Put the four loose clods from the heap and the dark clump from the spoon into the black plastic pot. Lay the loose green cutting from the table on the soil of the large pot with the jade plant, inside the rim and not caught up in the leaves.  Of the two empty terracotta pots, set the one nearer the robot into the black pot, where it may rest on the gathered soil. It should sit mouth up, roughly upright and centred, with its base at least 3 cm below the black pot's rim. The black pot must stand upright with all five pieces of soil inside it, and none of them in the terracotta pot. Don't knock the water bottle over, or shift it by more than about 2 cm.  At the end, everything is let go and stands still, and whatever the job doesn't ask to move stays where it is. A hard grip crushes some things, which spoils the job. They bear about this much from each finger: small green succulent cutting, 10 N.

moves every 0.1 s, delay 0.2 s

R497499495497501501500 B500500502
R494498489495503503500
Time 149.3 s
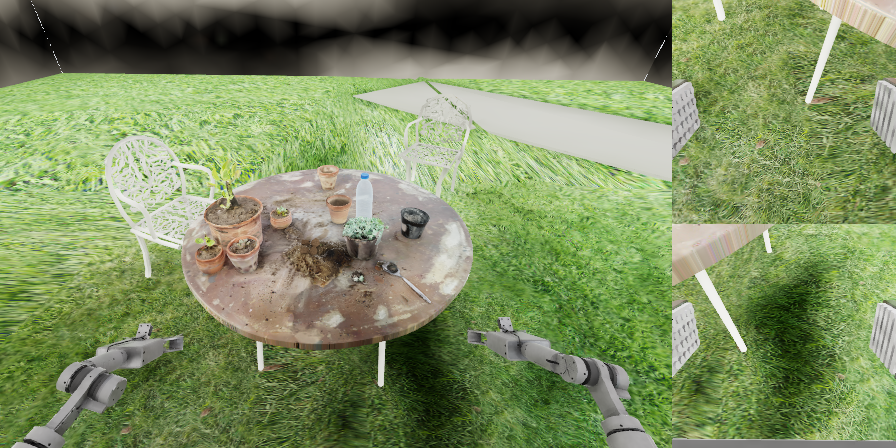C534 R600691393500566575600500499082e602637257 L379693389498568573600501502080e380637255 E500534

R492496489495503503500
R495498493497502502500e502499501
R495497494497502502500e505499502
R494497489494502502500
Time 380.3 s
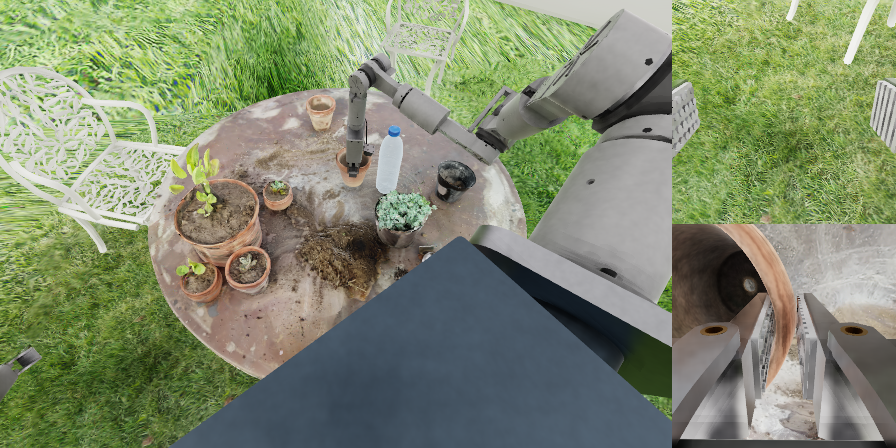C554 R517676424502599517494517402012e577602373 L320694292454568557579501561080e402628186 E464554

R499485501
R499485501
R500486501
R500486501
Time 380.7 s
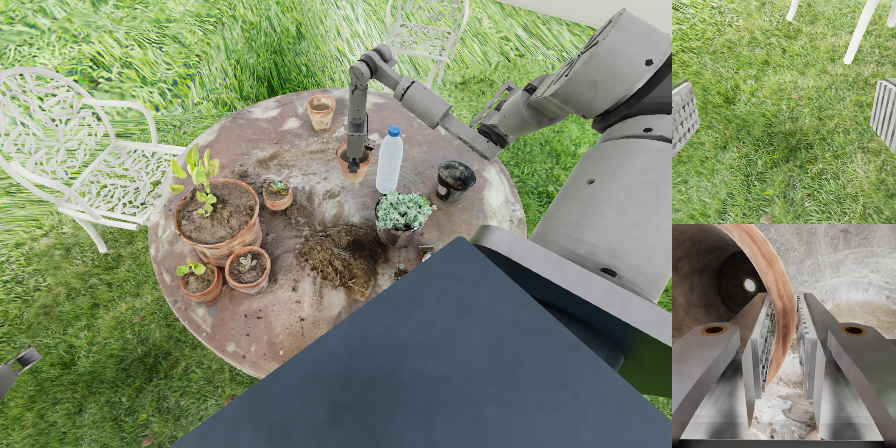C554 R517671424502599517494517402012e577600374 L320694292454568557579501561080e402628186 E464554

R500486501
R499489501
R499489500
R500487500
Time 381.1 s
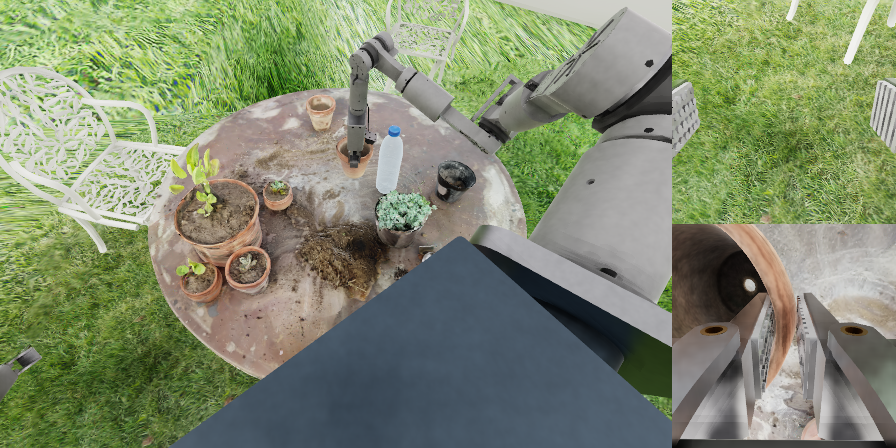C554 R517665424503599517494517402012e577598376 L320694292454568557579501561080e402628186 E464554

R500486501e497499501
R500485501e497499501
R499485501
R499486501
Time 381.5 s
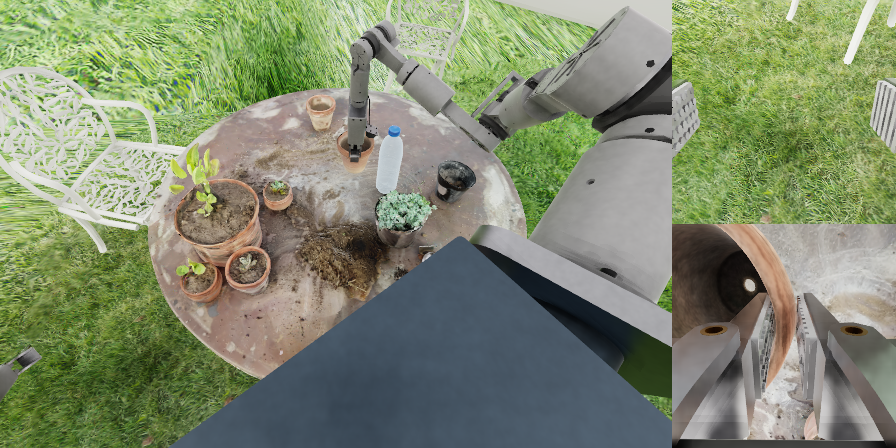C554 R517660424503598517493517402012e577597377 L320694292454568557579501561080e402628186 E464554

R500486501
R499490501
R499489501
R500486500
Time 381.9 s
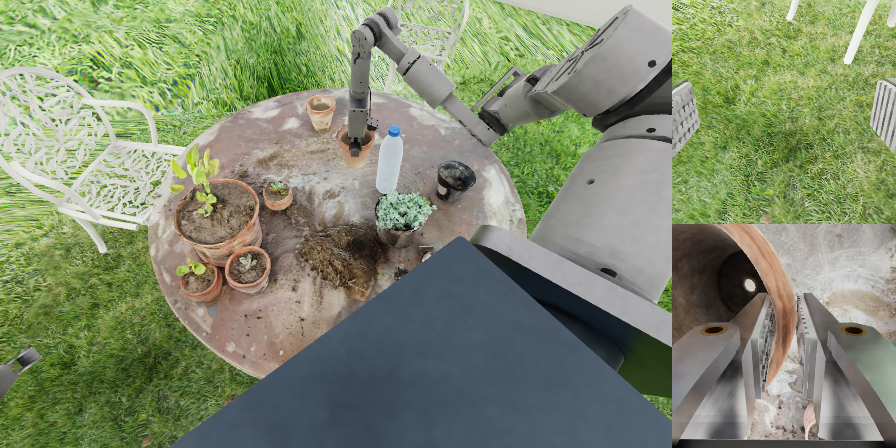C554 R517654424503599517494517402012e576595379 L320694292454568557579501561080e402628186 E464554

R500485501
R500486501
R499486501
R499485501
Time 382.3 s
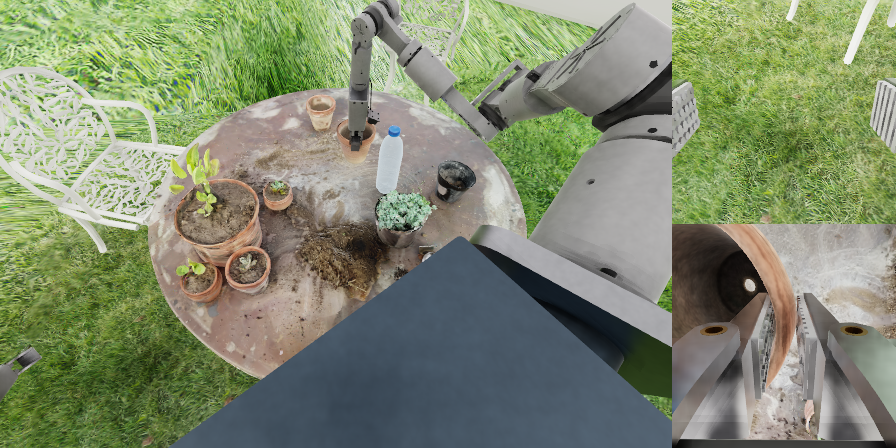C554 R517649424503599517494517402012e576593380 L320694292454568557579501561080e402628186 E464554

R500485501
R500489501
R500489501e496500501
R500487500e495499501
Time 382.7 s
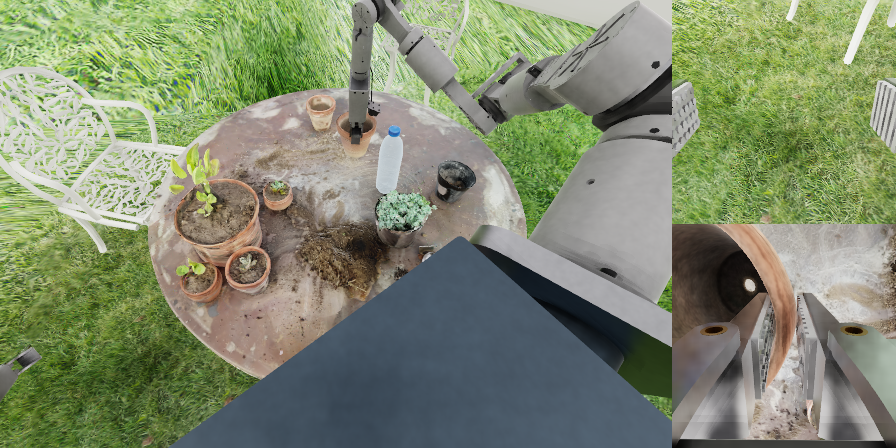C554 R517643424502599517494517402012e575591382 L320694292454568557579501561080e402628186 E464554

R499486500
R500486500
R500485501
R500485501
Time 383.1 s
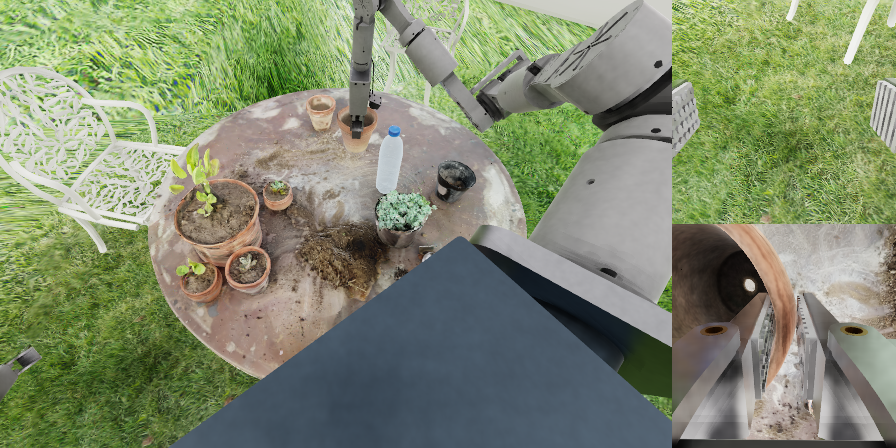C554 R517638424502599517493517402012e573590383 L320694292454568557579501561080e402628186 E464554

R500485501
R500490501
R502490501
R504488500
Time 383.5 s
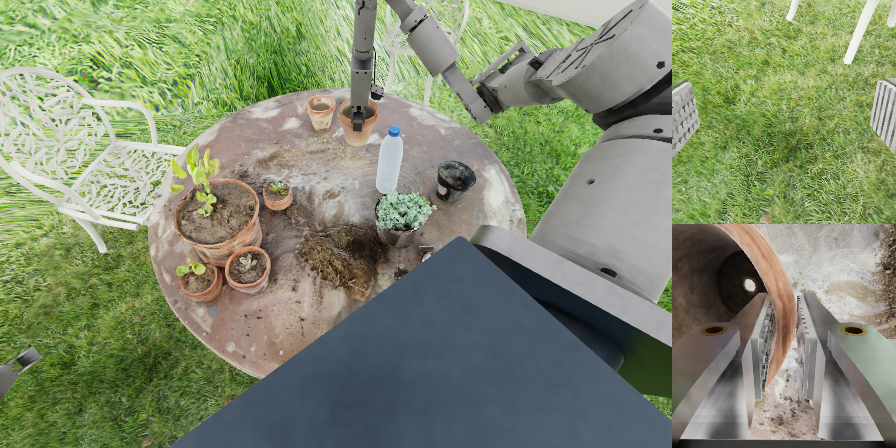C554 R517632424502599517494517402012e573587385 L320694292454568557579501561080e402628186 E464554

R505486500
R505486500
R504486500
R504486500
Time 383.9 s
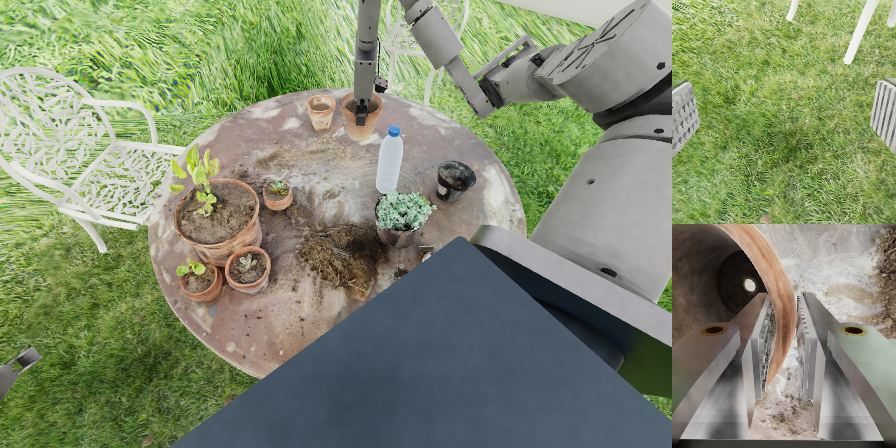C554 R519627424503599517494517402012e573585386 L320694292454568557579501561080e402628186 E464554

R504486501
R503491501
R505492500e500501500
R509491499e502500500
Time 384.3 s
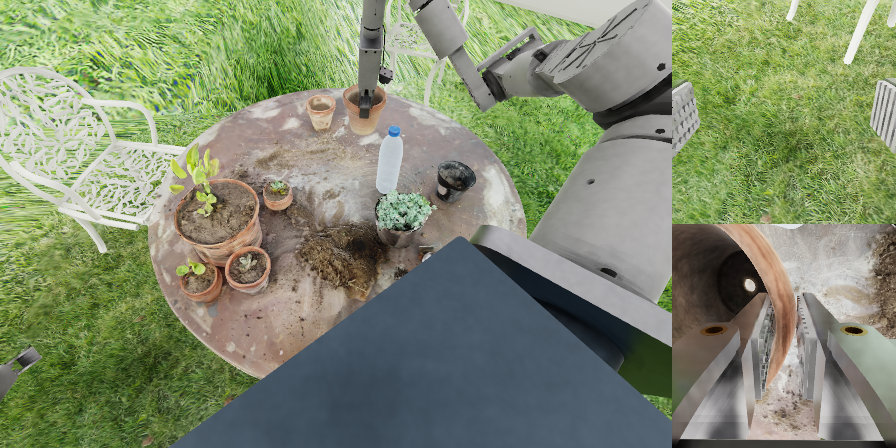C554 R521622424502599517494517402012e574582388 L320694292454568557579501561080e402628186 E464554

R510491499
R511491499
R511490499
R511490499
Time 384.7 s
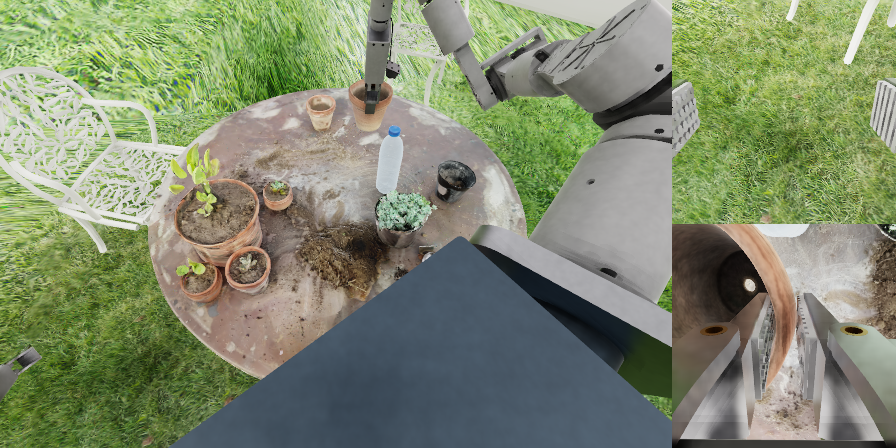C554 R525618423502599517493517402012e575581388 L320694292454568557579501561080e402628186 E464554

R511491500
R507494500
R508496500
R512497499
